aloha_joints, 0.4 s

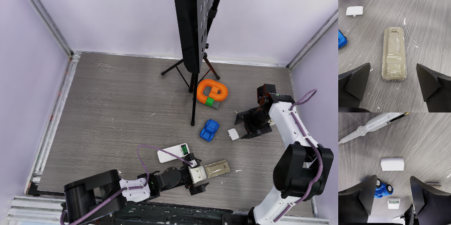R joints -3 115 88 -63 -1 66, 365 -287 53, 0 2 -100, -93 -37 0, 61. L joints -66 110 37 56 3 2, 179 -125 51, 33 -90 -28, -94 -34 -1, 86. Camera 61 6 892, 40 2 -92, 7 -100 1
[-1.156, 1.912, 0.651, 0.980, 0.055, 0.032, 0.99, -0.052, 2.012, 1.539, -1.100, -0.016, 1.146, 0.70]

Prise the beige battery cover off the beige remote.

[-1.161, 1.928, 0.658, 1.006, 0.055, 0.018, 1.00, -0.052, 2.020, 1.535, -1.092, -0.017, 1.146, 0.71]
